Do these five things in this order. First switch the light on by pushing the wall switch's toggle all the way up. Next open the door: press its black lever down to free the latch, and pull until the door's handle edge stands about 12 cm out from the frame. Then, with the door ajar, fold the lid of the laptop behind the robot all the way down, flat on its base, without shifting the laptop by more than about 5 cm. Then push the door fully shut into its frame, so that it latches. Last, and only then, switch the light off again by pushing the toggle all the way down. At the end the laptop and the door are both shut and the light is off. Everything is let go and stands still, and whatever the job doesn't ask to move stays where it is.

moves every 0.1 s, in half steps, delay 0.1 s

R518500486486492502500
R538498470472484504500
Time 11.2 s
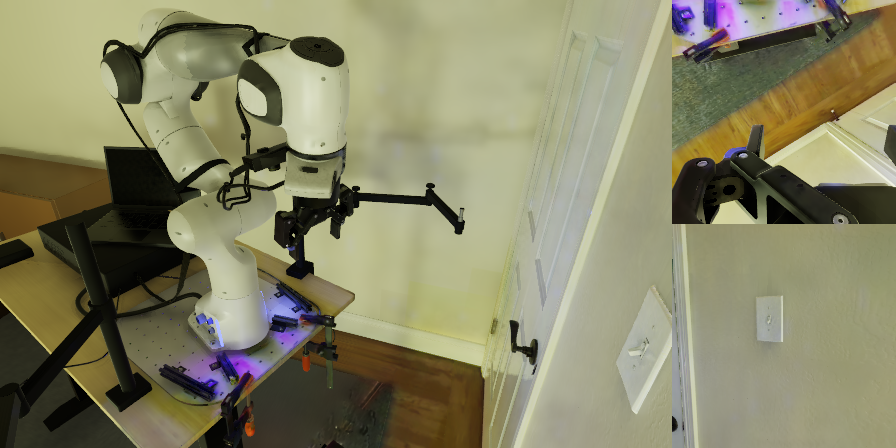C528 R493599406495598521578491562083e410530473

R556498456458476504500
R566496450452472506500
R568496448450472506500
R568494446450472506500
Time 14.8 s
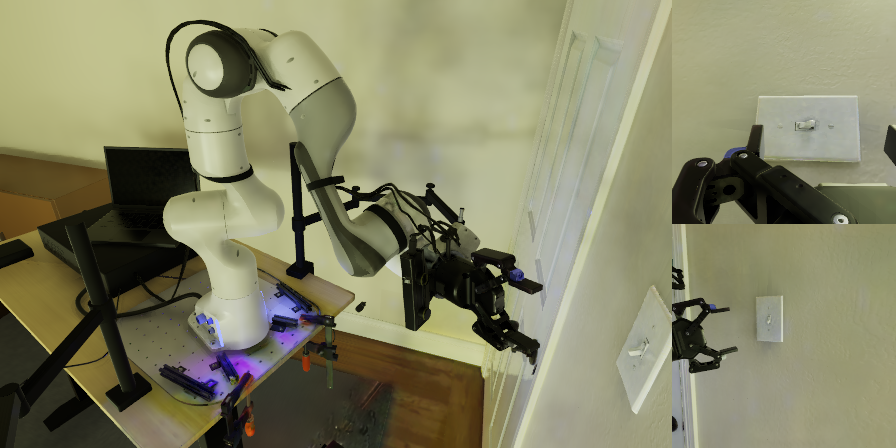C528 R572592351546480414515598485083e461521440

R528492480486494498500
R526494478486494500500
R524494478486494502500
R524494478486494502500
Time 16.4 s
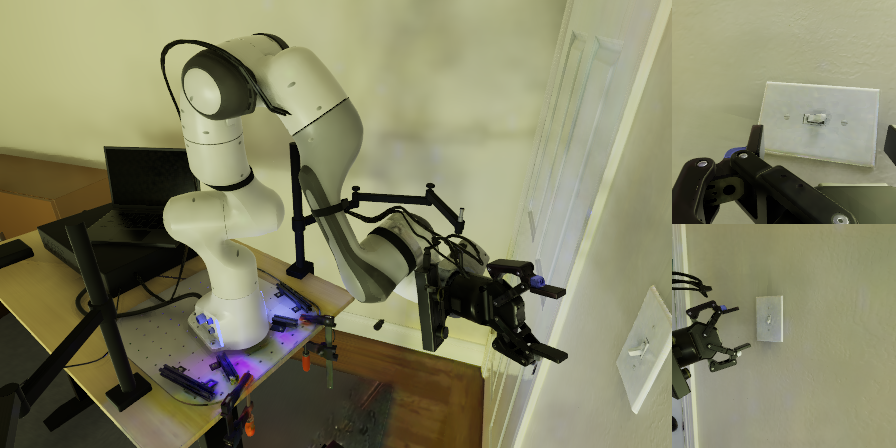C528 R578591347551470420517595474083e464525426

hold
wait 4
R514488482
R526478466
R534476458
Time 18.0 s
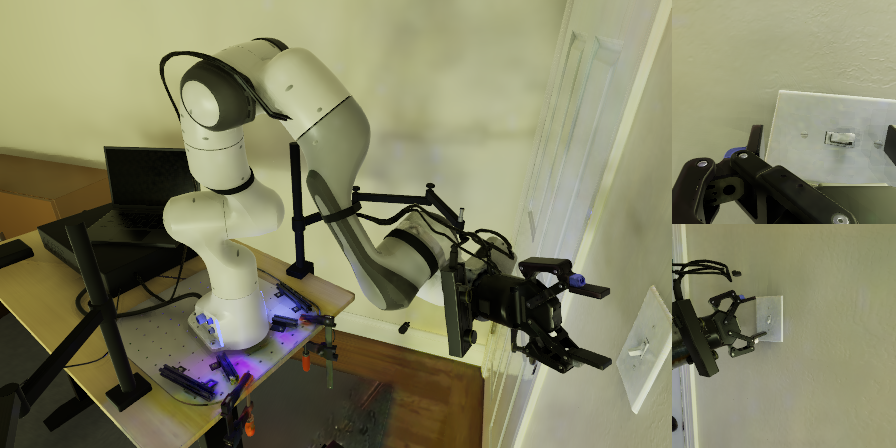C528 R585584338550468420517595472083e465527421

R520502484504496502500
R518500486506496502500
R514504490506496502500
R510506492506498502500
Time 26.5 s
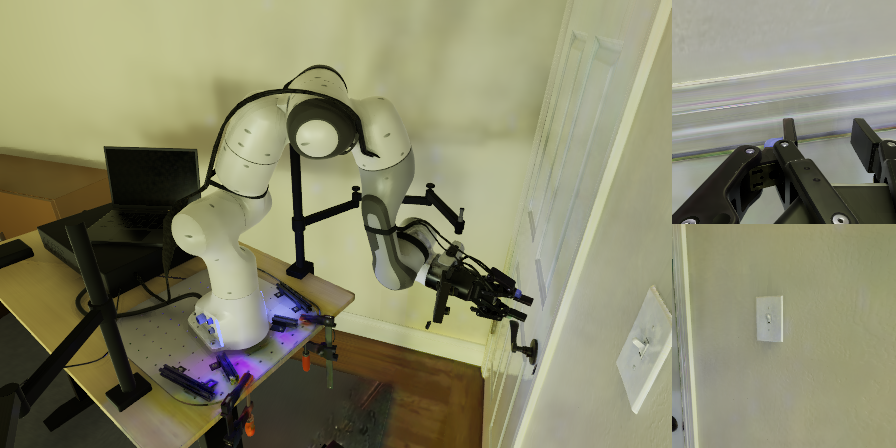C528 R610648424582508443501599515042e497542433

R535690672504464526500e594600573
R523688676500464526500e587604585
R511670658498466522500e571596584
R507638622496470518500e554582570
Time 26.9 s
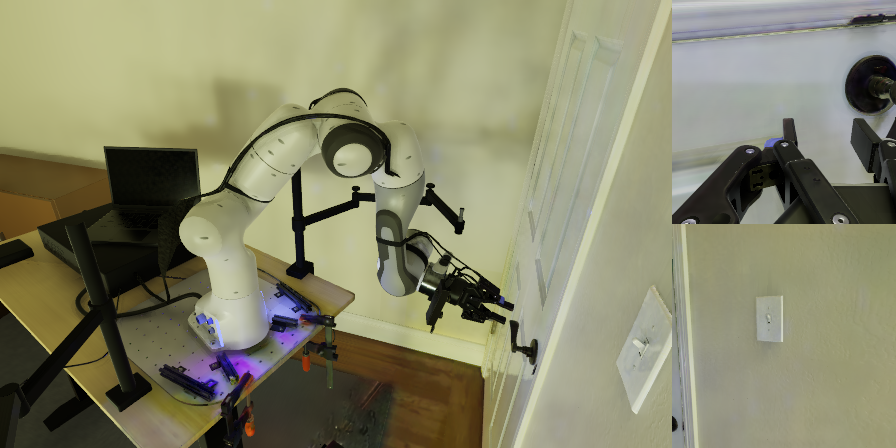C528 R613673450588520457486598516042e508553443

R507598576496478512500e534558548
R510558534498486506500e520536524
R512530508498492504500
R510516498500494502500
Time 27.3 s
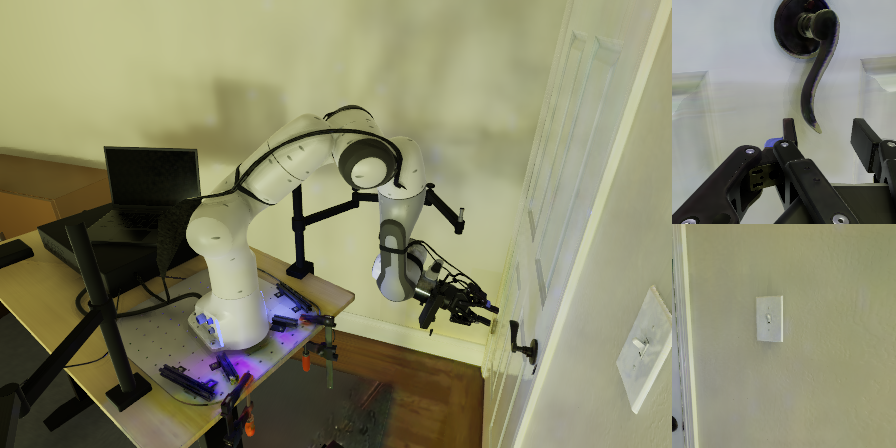C528 R612687463590524465479597513042e514562451

R508510496500494502500
R504510500500494502500
R502512500500494504500
R502510500500494502500
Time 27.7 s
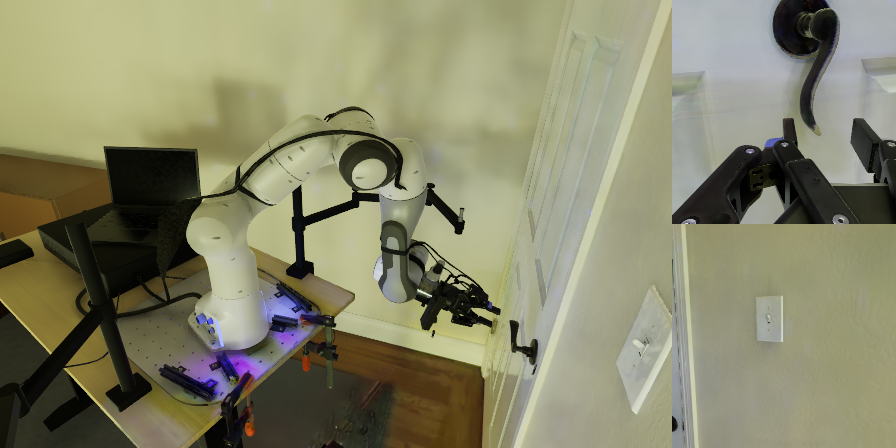C528 R613687463591524465479597513042e514563451

R500508500
R500504502
R500502504
R500500504
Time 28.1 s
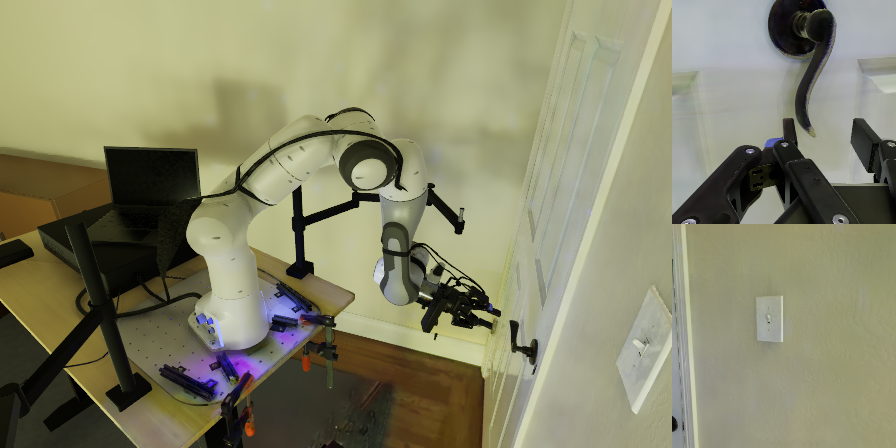C528 R613688462591525467478597512042e514563451

hold
hold
hold
hold
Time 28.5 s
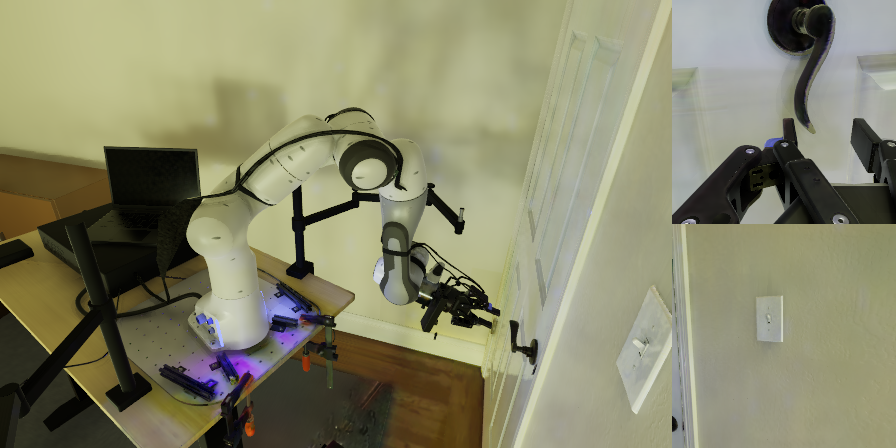C528 R613688463591525467478597512042e514563451

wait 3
R524500482
R544500466
R552502460
R556508462498500502500
R550514470
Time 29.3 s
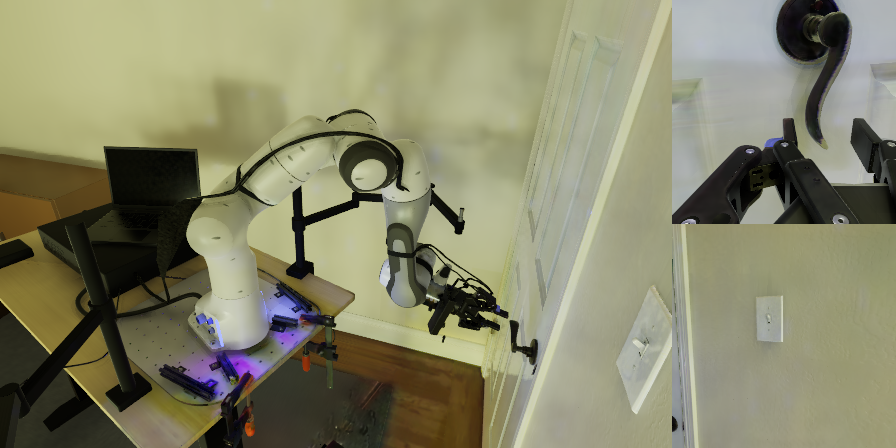C528 R619687459591524467479597512042e515564450

R544516478e512526500
R534516486e510522506
R528514490
R524512496
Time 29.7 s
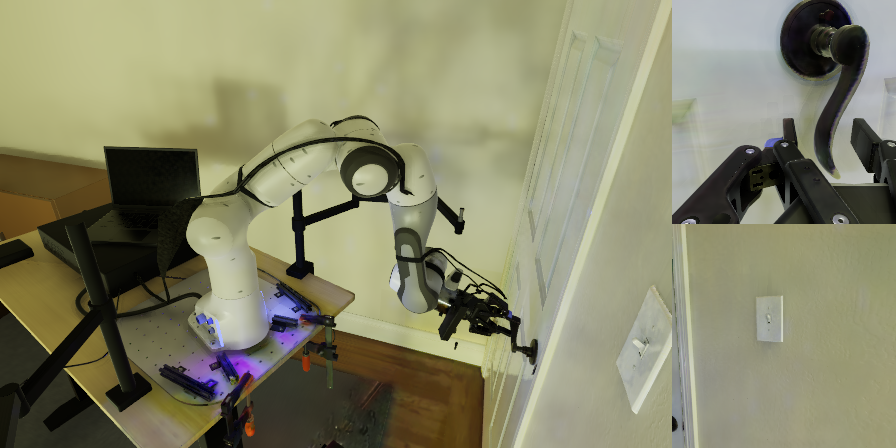C528 R624689455591525467478597513042e516566449

R522512498
R522512498
R522512496
R522512496e506516514
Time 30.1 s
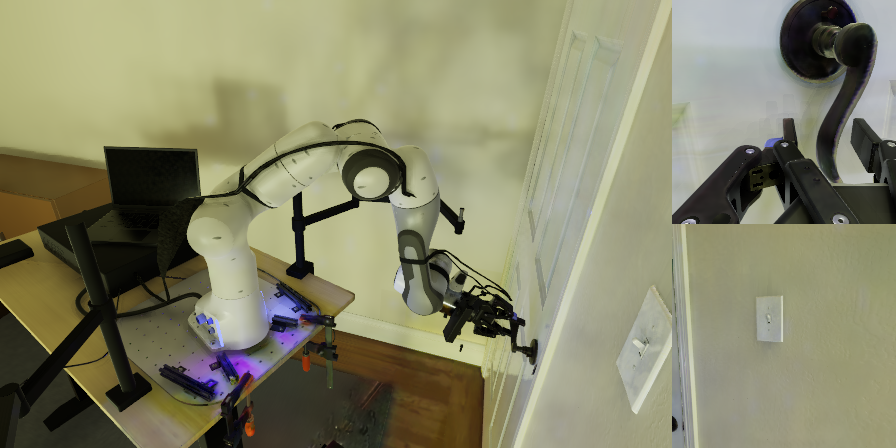C528 R627689454591525467478597513042e517568450

R518510496e504512518
R514508498498498502460
R508506502500500500460
R502506502500502500461
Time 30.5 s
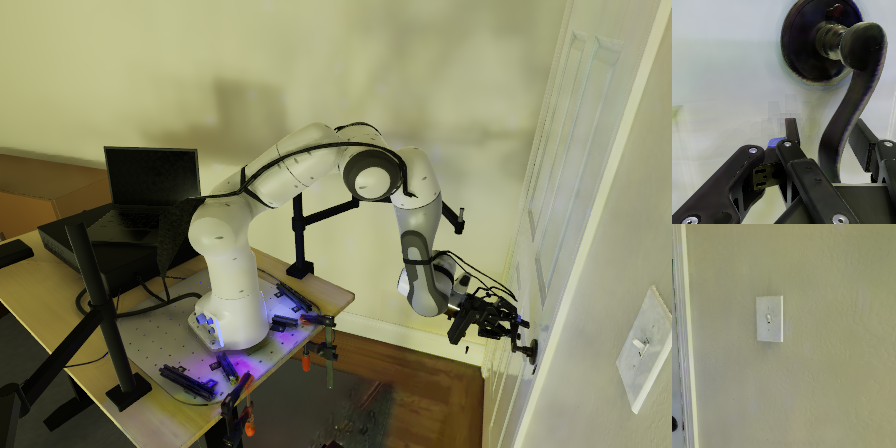C528 R630690454591525468478597511034e517570451

R500506500500502500471
R498506498500502502480
R500504496500502502487
R500500496500502502487
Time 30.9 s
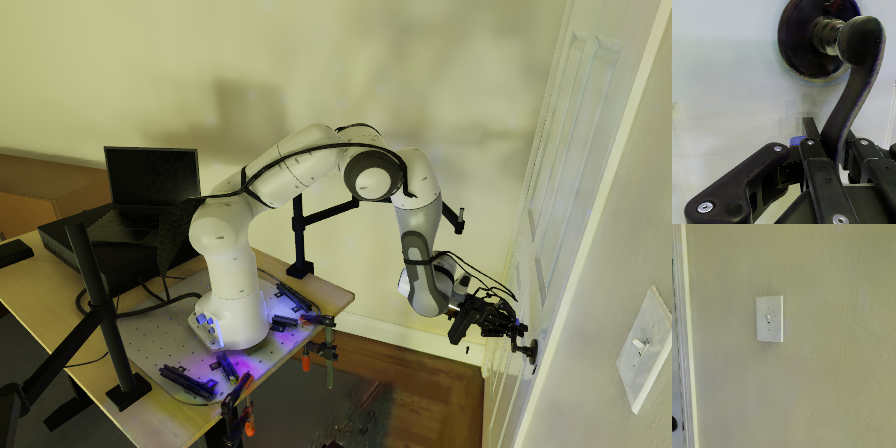C528 R630691454591525468478597512013e518570452

R498498496500502500487
R498498496
R498498496
R498498496
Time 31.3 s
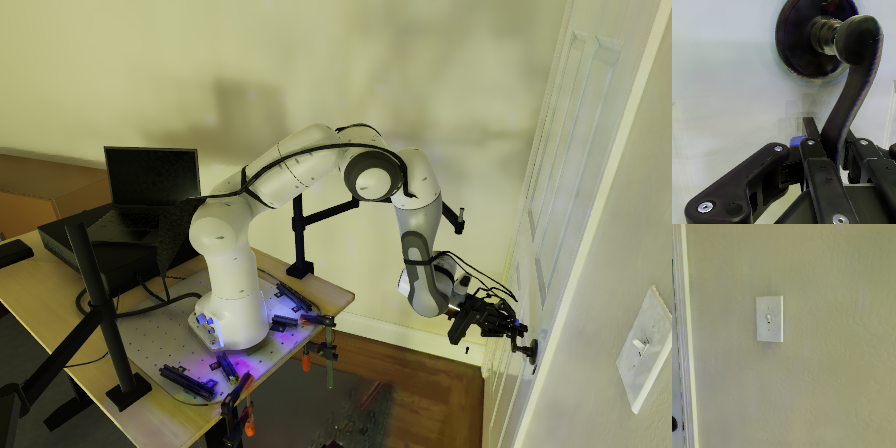C528 R630691454591525468478597512013e518571452

R498498496
R498498496
R498498496
R498498496
R498498496
R498498496
R498498496
R498498496
R498498496
R498498496
R498498496
R498498496
R498498496
R498498496
R500508496484500506490
R500516498468500512490
R500524496454500516490
R498530496448500520490
R498530494444500520490
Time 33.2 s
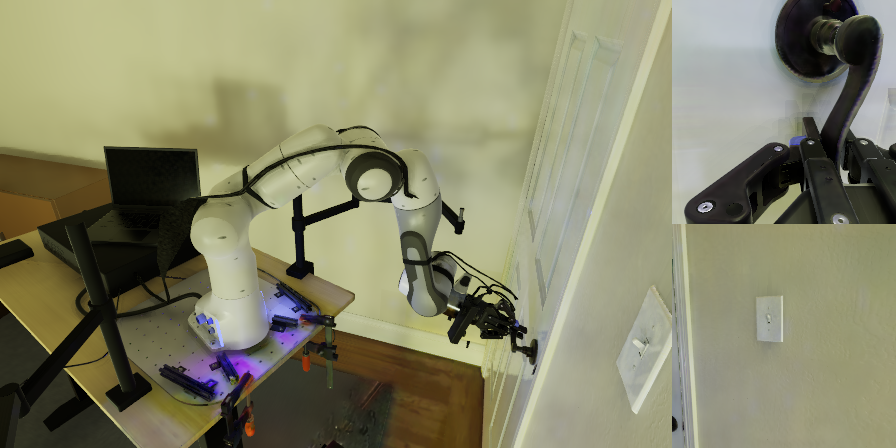C528 R630693454590525464473596501013e518572455

R498532494444500520490
R498532492442500520490
R496532490442500522490
R496530488442500522490
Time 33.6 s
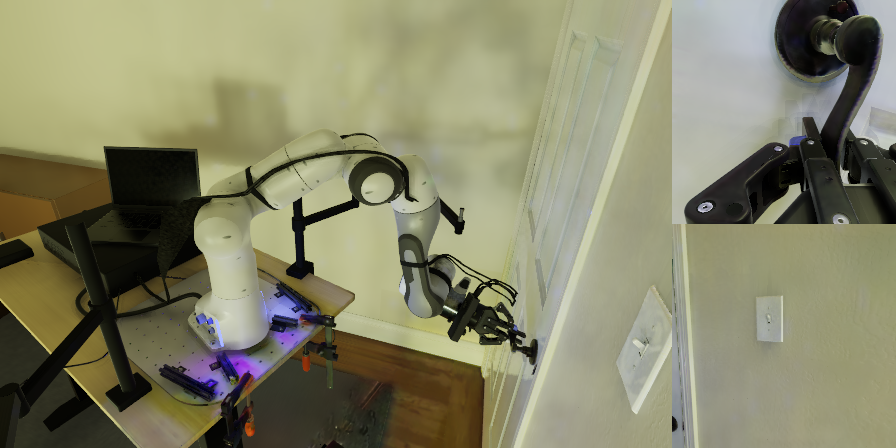C528 R630698453588524458464591477013e519577459

R496530488442498522490
R494528486442498522490
R498528484440498520490
R500526480440498520490
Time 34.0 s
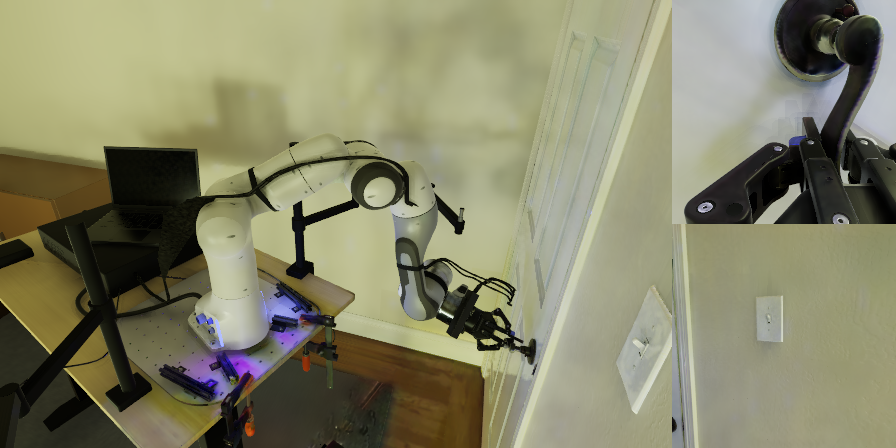C528 R628702452585521452456578456013e520582463

R502526478440498520490
R502518484456498514490
R502512492470500510490
R496508498482500506490
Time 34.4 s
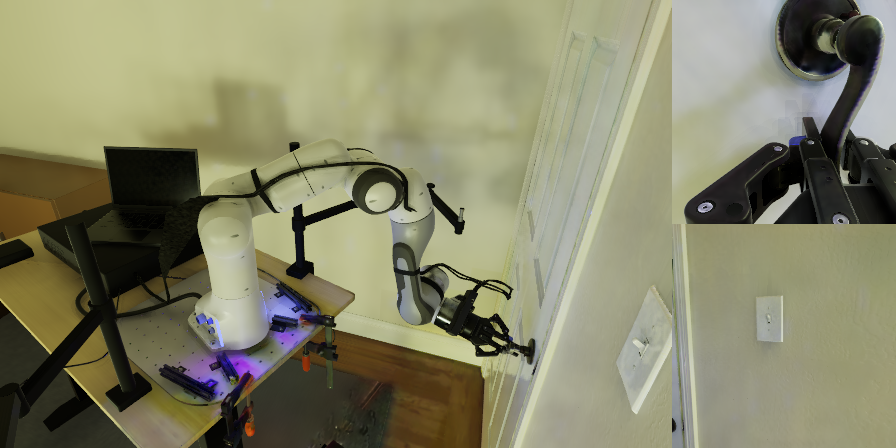C528 R627705450584517448450562439013e520587467

R490506504488502504490
R482504508490504502490
R472504514492506502490
R460504518492506502490
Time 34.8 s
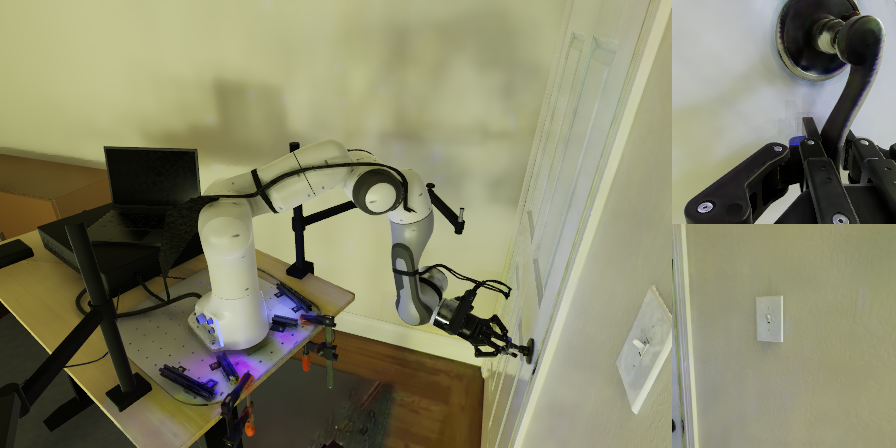C528 R626705449583516447449560438014e520588468

R452504522494508502490
R446498532508508498490
R444492540524508492490
R444486546538508486490
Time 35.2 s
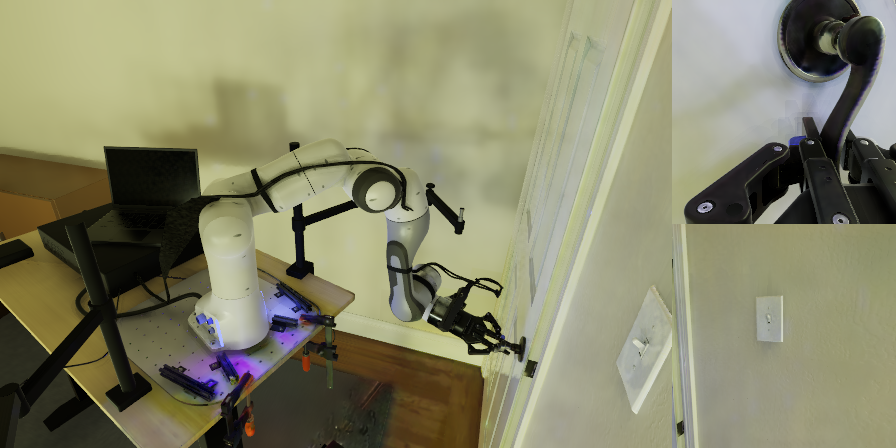C528 R622705452581514443448561440014e519587470

R444482550546508484490
R444480550548506482490
R444478548550506480490
R448476546552506480490
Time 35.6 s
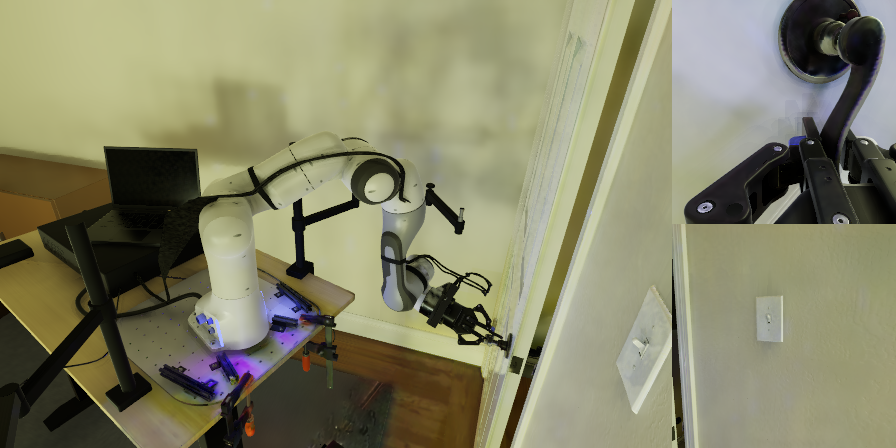C528 R616702457580517443452576456014e518581470

R452474542552504480490
R456474538552504478490
R462472532552502478490
R470472526550500476490
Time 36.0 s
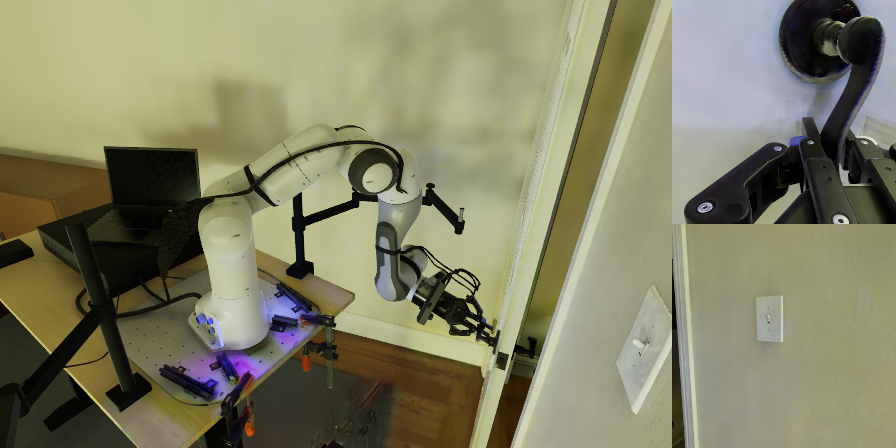C528 R611698462580521444461589477014e516574469

R476472520550498476490
R484470514550496476490
R488470508552494476490
R488478506538494484490
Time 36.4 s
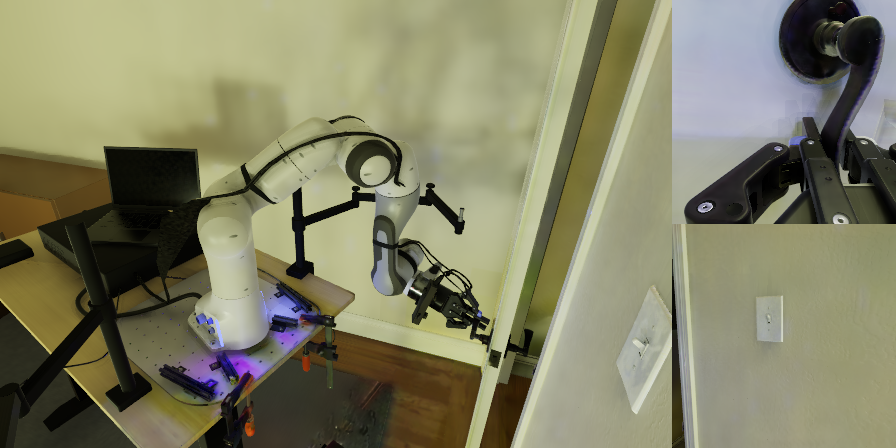C528 R609693464582523448473596499013e515569467

R488486506526494492490
R488494506514494498490
R488498506508494502490
R488498506506494502490
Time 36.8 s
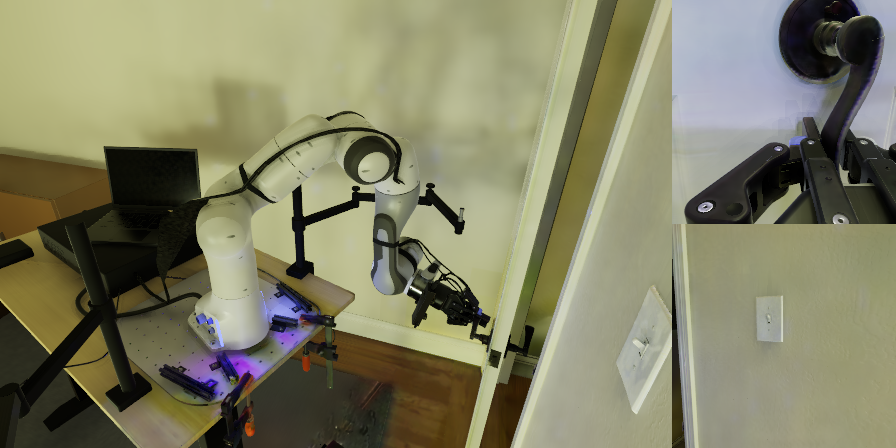C528 R608691464584523451479597510013e514566465

R490500506506494502490
R490500504504496502490
R492498502
R496498500
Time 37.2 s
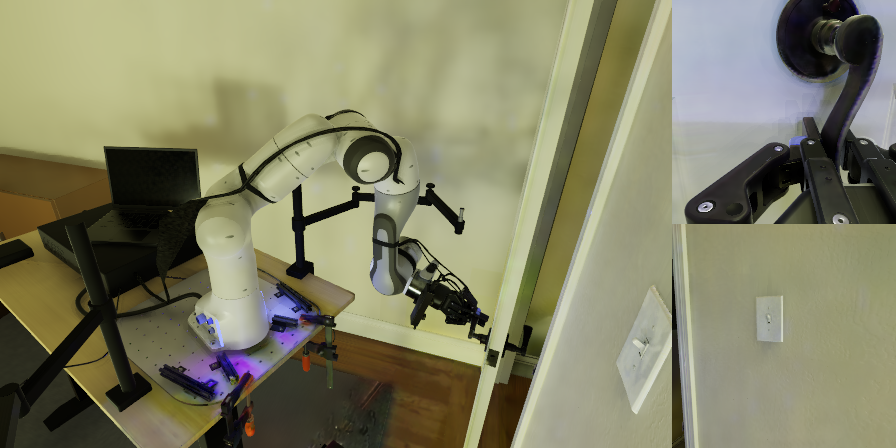C528 R608692465585524453479597512013e514566464

hold
R500496498
R500496496
R500496496
R502496496
R502496496
R502496496
R502496496
R502496496
R502496496500500502529
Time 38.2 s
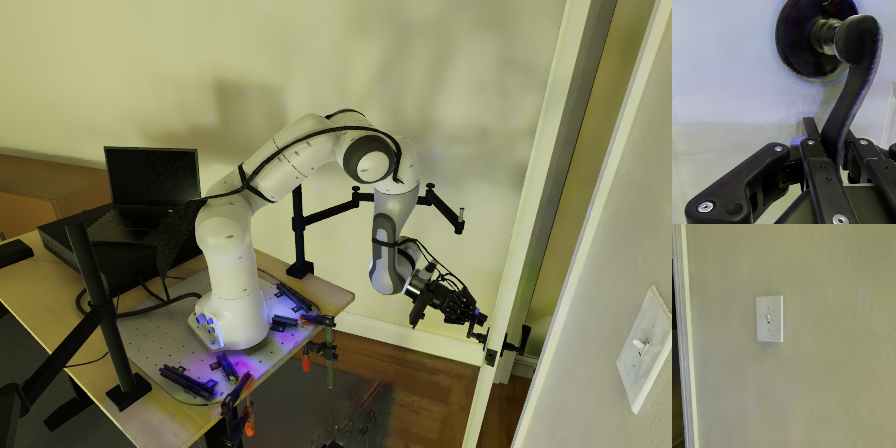C528 R607692465585525453479597513013e514565463

R502496496500500502529
R502496496500500502529
R506496506500498500519
R510498520500496500510
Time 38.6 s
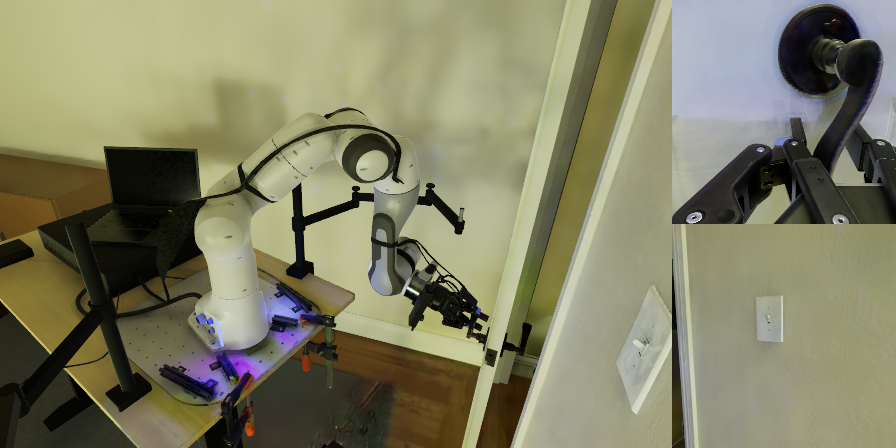C528 R606691462584525452478597513036e514564462

R510502524
R508504522
R508504516
R508504510
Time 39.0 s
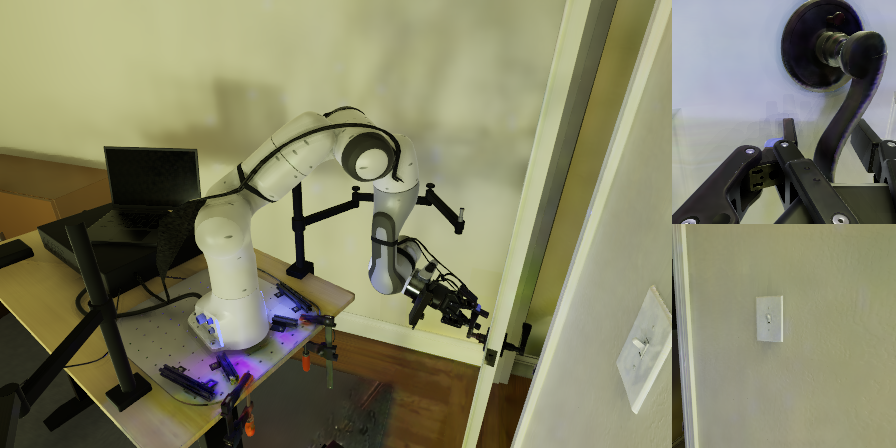C528 R606691464585526453478597513042e513564462

R508504504
R508506498
R504508496
R502508496
